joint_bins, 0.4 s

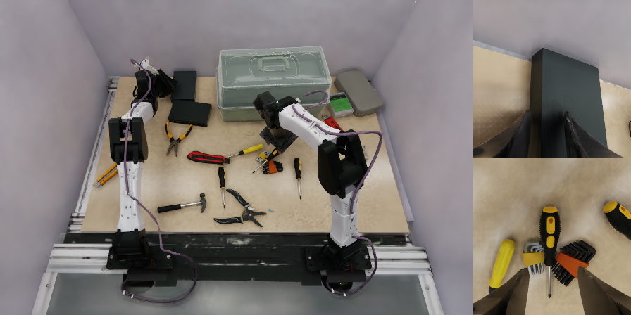R joints 31 118 96 -61 22 74, 374 -134 85, 26 -27 -93, -72 -69 0, 49. L joints 4 158 123 16 18 -33, 709 282 32, 91 -24 -34, 1 -81 59, 35. Camera -159 14 975, 48 -1 -88, 0 -100 1

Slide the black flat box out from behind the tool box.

128 128 128 128 128 128 138 142 139 140 117 140 132 94
